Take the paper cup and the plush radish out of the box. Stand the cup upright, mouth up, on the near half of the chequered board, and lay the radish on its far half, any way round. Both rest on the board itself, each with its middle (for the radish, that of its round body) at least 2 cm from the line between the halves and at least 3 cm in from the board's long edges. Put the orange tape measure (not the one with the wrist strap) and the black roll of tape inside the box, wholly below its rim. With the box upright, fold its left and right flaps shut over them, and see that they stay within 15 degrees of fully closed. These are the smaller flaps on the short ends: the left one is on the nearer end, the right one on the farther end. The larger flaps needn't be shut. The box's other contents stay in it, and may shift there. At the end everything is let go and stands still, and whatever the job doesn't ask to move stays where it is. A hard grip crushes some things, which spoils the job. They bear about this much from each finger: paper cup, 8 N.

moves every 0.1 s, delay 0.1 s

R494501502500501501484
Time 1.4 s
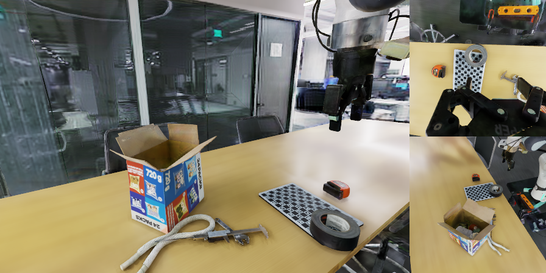C517 R581533366511599507415513449088e618460250

R488502504500503501484
R473503510499506502487
R458504515498510504500
R439506522497514506500
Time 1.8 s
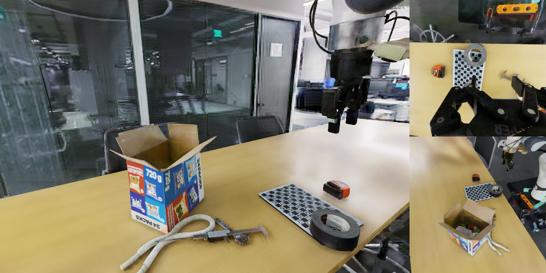C517 R577534368510599506413512452072e616458253

R426508527496516507500
R418509531496518507500
R414510533495519507500
R412510534495520507500
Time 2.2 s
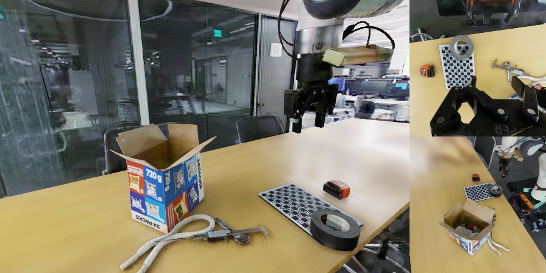C517 R557537374504600503406505466072e609455266

R412510535494521508500
R412510535494521508500
R412510535494521508500
R412510534494521508500
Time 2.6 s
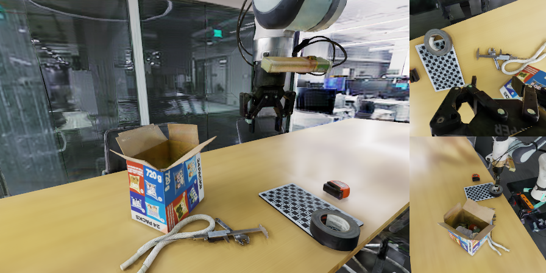C517 R533540383497600500401497485072e600453284

R411509534494521508500
R411509534494521509500
R410508534495521509500
R411507534495521509500
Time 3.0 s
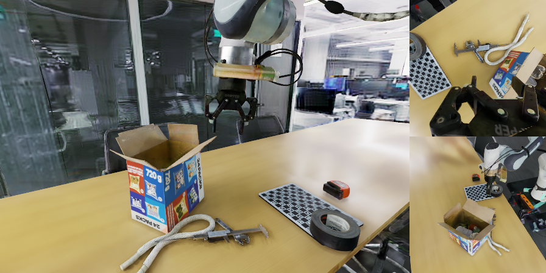C517 R509543392489599498401489505072e590457301

R410506533494521508500
R410504533494521508500
R411503534494520508500
R417507532494519508500
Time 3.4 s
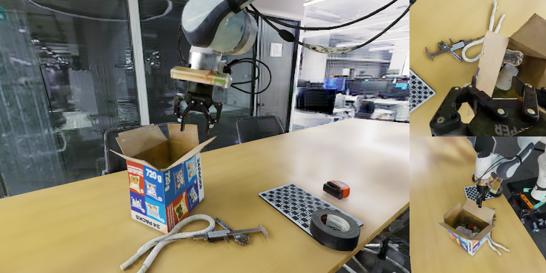C517 R484544401481598498405482524072e580464315

R424512530495517507500
R439524525495514505500
R451534521496512504500
R466539516497509503500
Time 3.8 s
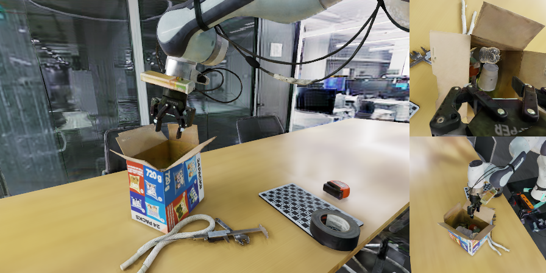C517 R466549407474597497410477538072e570474325

R477539513498507502500
R487531508499505501500
R492522505500503500500
R496511503
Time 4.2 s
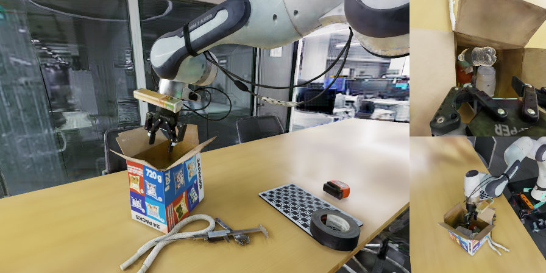C517 R461561410472596496412476542072e566481330

R497504502
R498500502
R499500502
hold
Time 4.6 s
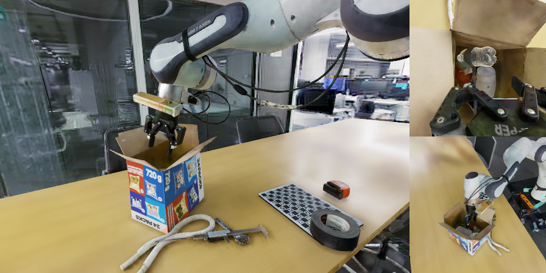C517 R460561410472596496412476542072e565481330

hold
hold
hold
hold
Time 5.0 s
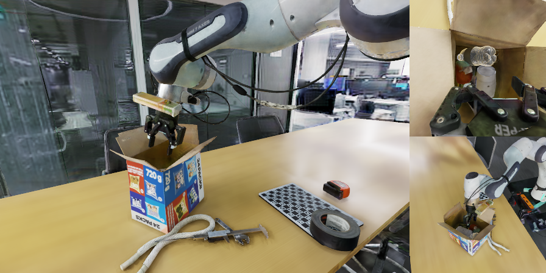C517 R460561410473596497413477543072e565481330

hold
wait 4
R498507500
R497513501
R493529502501499500500
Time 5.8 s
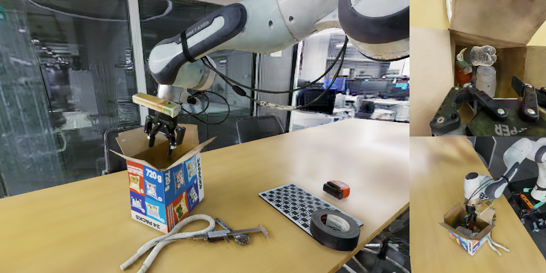C517 R460563410473596497413477543072e564483330

R491541503502498500500
R490549503502497499500
R491552504503497499500
R494544504503496498500
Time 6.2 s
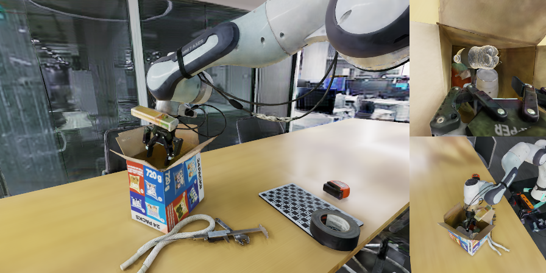C517 R457575411472596498413476543072e562487332

R495535504503496499500
R497526505502497499500
R497521505502497499500
R498517505502497499500
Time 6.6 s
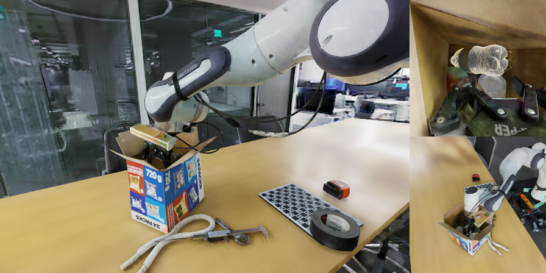C517 R455586411473596498413476543072e559492334

R498516505502497499500
R499510504502497499500
R500505504502497499500
R500501503502497500492
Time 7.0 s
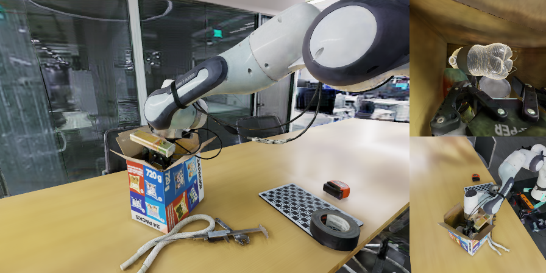C517 R454590412473596498413477543072e558494335

R501499503502497500492
R502499502502497499494
R502500501501497499500
hold
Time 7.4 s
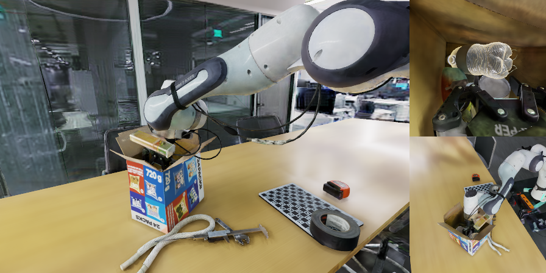C517 R454590413473596499412476541063e557495335

hold
hold
hold
hold
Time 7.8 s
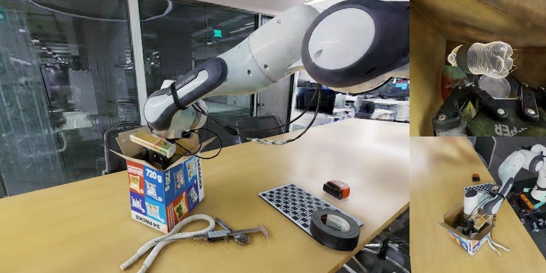C517 R454590413473596499412476540064e557495335

hold
hold
hold
hold
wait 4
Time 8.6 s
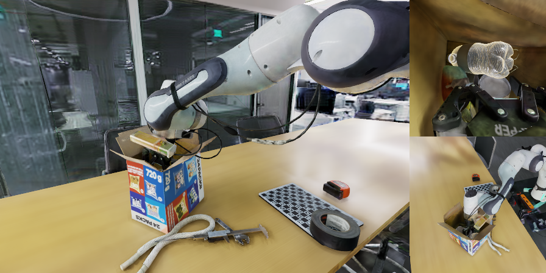C517 R454590413474597499411476540064e557495335

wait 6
R502503505
R502504505
R502504505
R501503504
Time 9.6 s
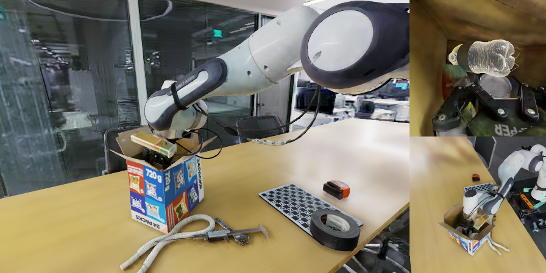C517 R455591414474597499412477541064e557495336

R500502503
R500501502
hold
R500501501
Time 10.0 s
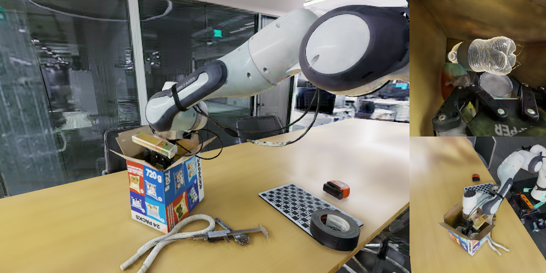C517 R455591414474597499412477541064e557496336

R500501501
R501501502
R501501502
R501501502
R501501502
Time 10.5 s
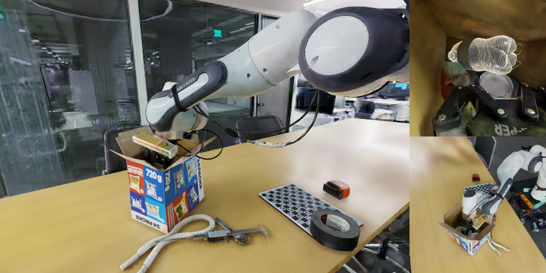C517 R455592415474597499412477540064e557497336

R501502502
R501502502
R501502502
R500502502
R500502502
R500502502
R500502501
R500500500
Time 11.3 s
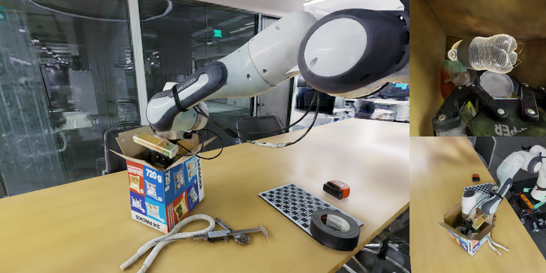C517 R456592415474597499411477540064e557497337

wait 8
R500500500
hold
hold
hold
hold
hold
hold
hold
R501502503
R501502504
R501503504
R501503504
R501503503
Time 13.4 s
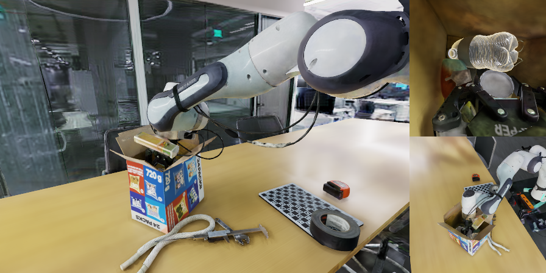C517 R456592416474597499411477540064e557497337

R500503503
R500503503
R500503503
R499503503
R499504502
R500503502
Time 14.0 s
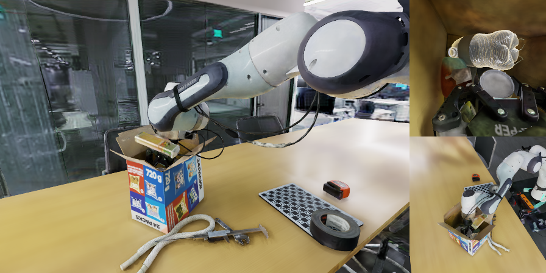C517 R456592417474597499411477540064e557497337

R500503501
R500503501
R500503501
R500500500
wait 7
R501493499
R503487499
R505472497
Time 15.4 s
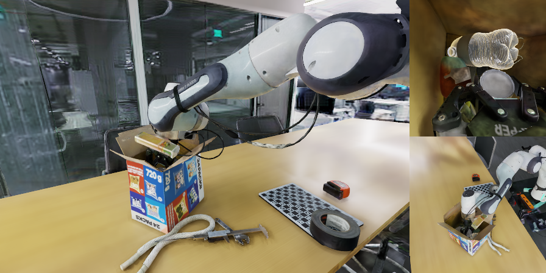C517 R456592417474596499411476540064e558497337

R507458495
R510445491
R512437488501500499500
R513434486502500498500
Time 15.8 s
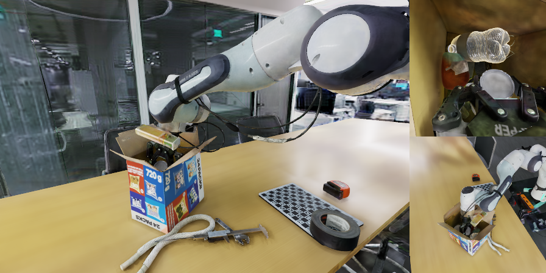C517 R457582419473596500412475540064e559494336

R515435484503500497500
R518433482506501495500
R520431482510501493500
R521433482512502491500
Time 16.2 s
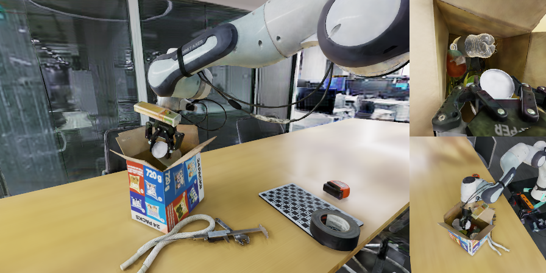C517 R459563418474596504411474537064e562486331

R521437481512502490500
R520447482511503491500
R519456484510503492500
R518468487508503494500
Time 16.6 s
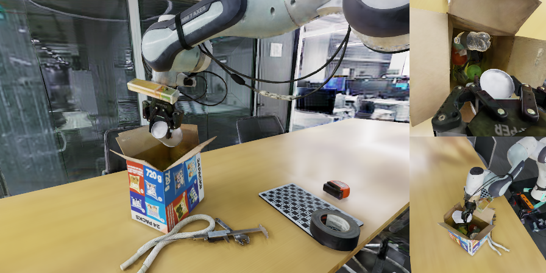C517 R461546416480597514409476534064e564479325

R516477489506503495500
R514486490504503496500
R512491490503503496500
R511495490502503497500
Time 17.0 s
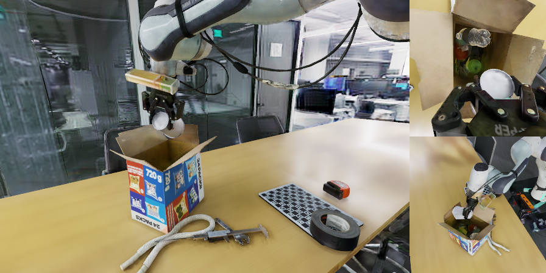C517 R463541415482597518408477533064e564476323

R510495490502503497500
R509495490502503497500
R509494490502503498500
R508495490501503498500
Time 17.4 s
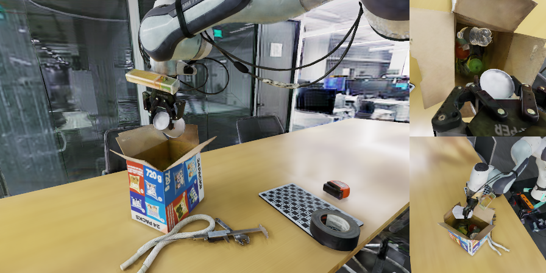C517 R464541415483597519409477534064e565475322

R507497492
R505500495
R503503498
R500504501
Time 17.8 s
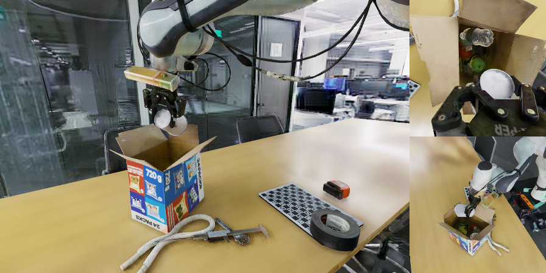C517 R466539412485597520409479536064e566473320

R498503502
R497501502
R496500502
R496500502
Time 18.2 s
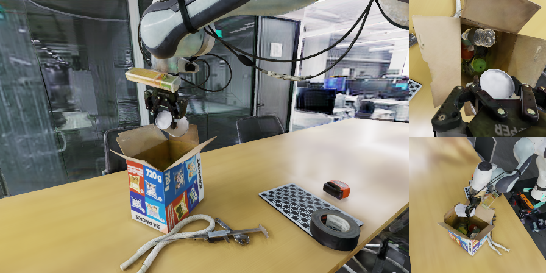C517 R466540412485597519409479536064e566473320

R496500502
R496500502
R496500502
R496500503
R496500503
R496500503
R496500503
R497500502
R498500501
hold
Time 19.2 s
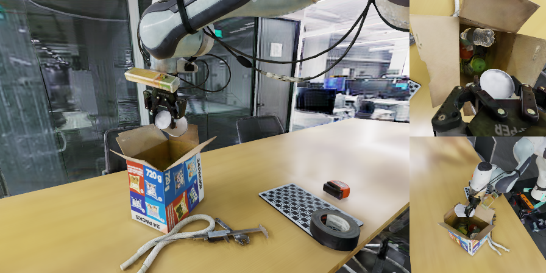C517 R465540413485597520409479536064e566473320

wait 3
R501493499
R502486499
R511474499500501499500
R521465497500503498500
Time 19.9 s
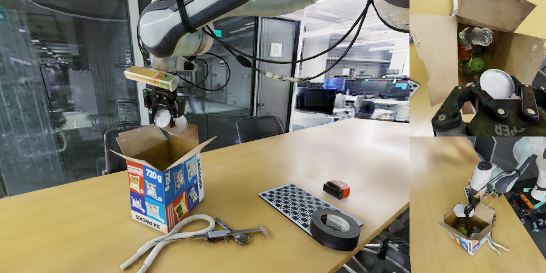C517 R465538414484596521409477536064e566473320

R545466495500507496500
R565470494500510494500
R586481492499514492500
R599493489499516491500
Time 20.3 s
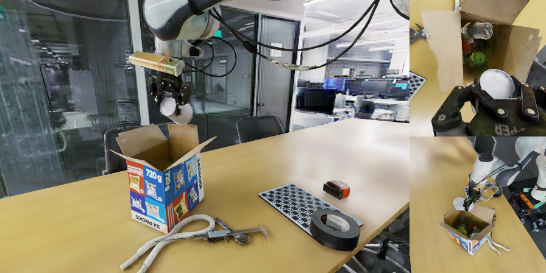C517 R475528416488596523411479541064e571469317

R605504485499517491500
R607510482499518491500
R606517479499518491500
R604520478500517492500
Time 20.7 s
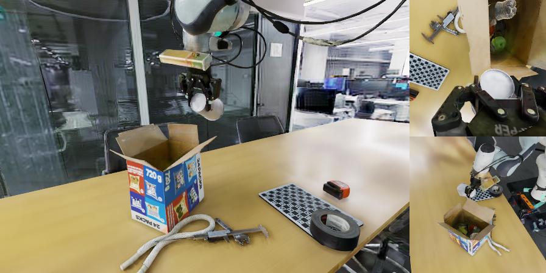C517 R502528416500597524418486556064e581461310

R601526479500517493500
R598529480501516494500
R596533481502516495500
R594535481502516495500
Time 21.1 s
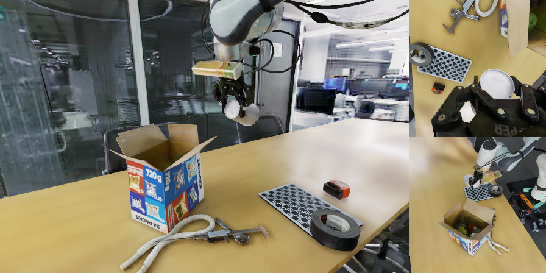C517 R529536415512596523428493569064e590457302

R592536481502516495500
R590536481502515495500
R589536482502515495500
R588535483502515495500
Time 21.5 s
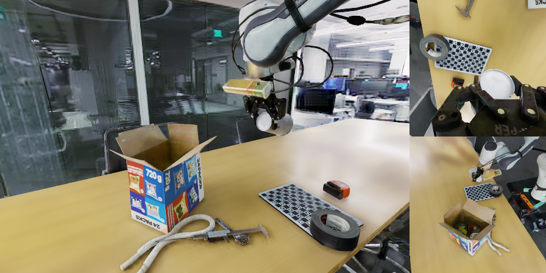C517 R555546414523595522439497579064e597455297

R587534483502515495500
R586534484502515495500
R585533484502515495500
R584533484503515495500
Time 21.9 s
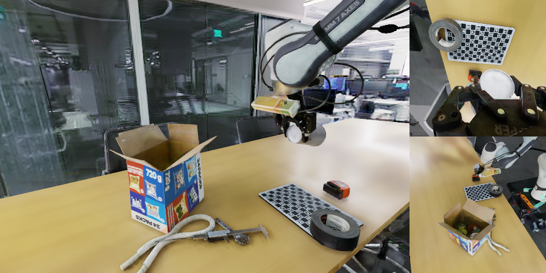C517 R581557412533593518452500588064e601454296

R583533484503515496500
R582533484503515496500
R579537485502515496500
R576541487502514496500
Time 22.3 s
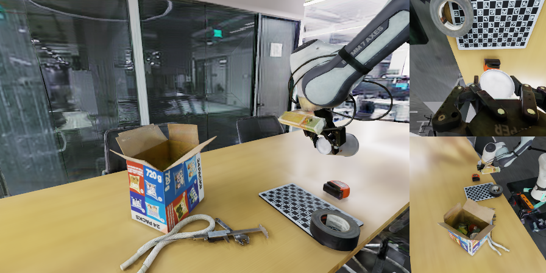C517 R606566410541590514466500594064e604454297

R562551489501512496500
R549560491501510497500
R531568493501507498500
R518573494500504499500
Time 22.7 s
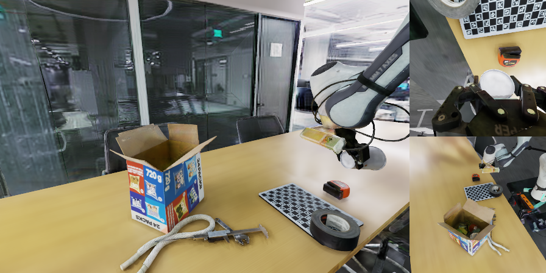C517 R623581409546588511476500597064e604456305

R509572494
R505569495
R503559496
R503549497
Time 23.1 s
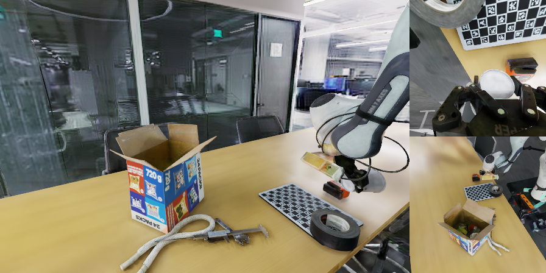C517 R624602407546588510477501597064e601462318

R499536499
R494527500
R490521500
R485518499
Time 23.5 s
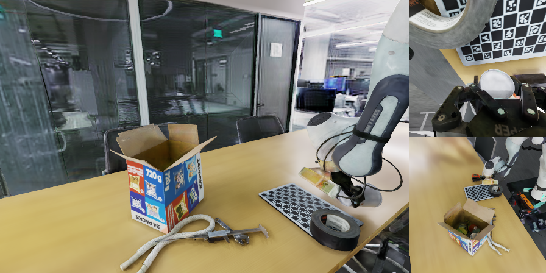C517 R623613407546588510478501597064e598466326

R485516498
R486514498
R491509498
R496505498
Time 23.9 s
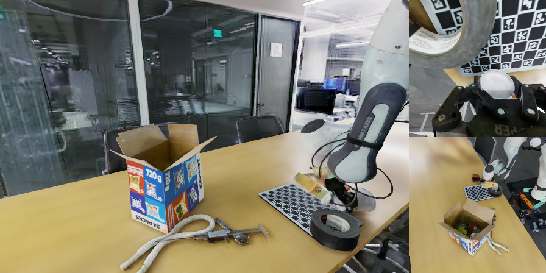C517 R619617407546588510478501597064e596468329

R499501499501501500511
R500500498501501500511
R500499498501501500509
R500499498
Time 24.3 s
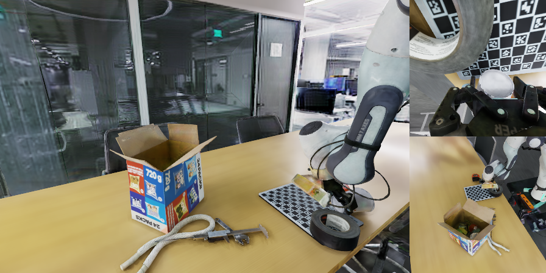C517 R618618407546588510478501598075e595469329

R500500497
R499500497
R499500497
R499500497
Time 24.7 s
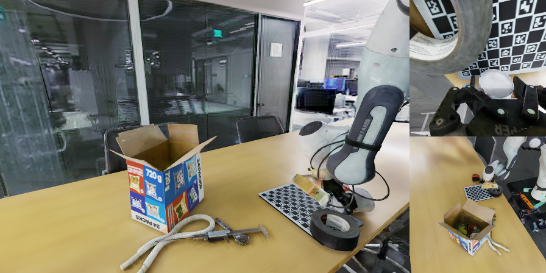C517 R618618407547588510478500598075e595469329

R499500497
R500500497
R500500497
R500499498
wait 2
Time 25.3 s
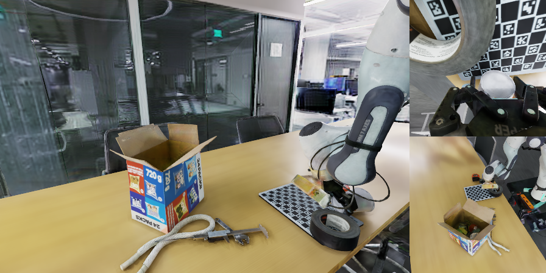C517 R618618407546588510479500598075e595469329

hold
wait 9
R500493500
R500486500
R501469500
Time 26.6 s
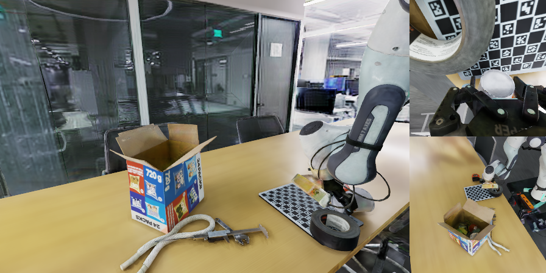C517 R618617407546588511479499598075e596467327

R501454498
R495437496498500500512
R487426494498501501512
R468427493497503503510
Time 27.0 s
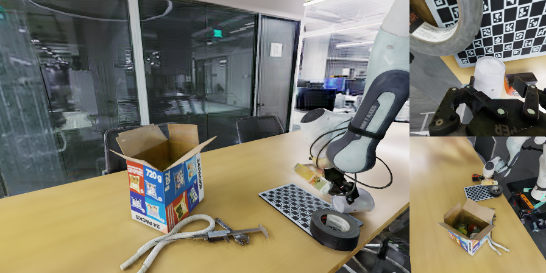C517 R618602409546588512479498598087e598463319

R452433491496505505500
R434445491495506507500
R423455494495507507500
R418461498495507508500
